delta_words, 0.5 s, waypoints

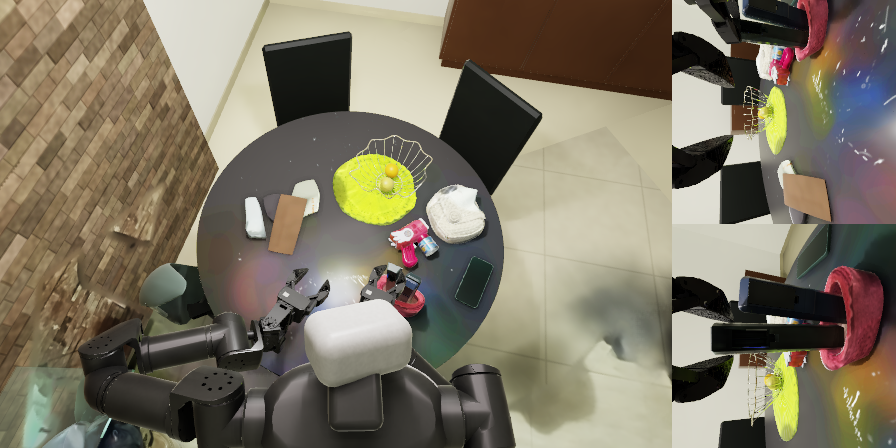R 164 1155 423, 44 42 79, -89 7 46, 43. L -60 1135 400, 42 50 76, -87 -1 50, 61. Camera 1364, 0 89 45, 100 0 0

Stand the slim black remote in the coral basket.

R right 2 down 16 tipaway 0 close 43 L up 1 away 1 open 1
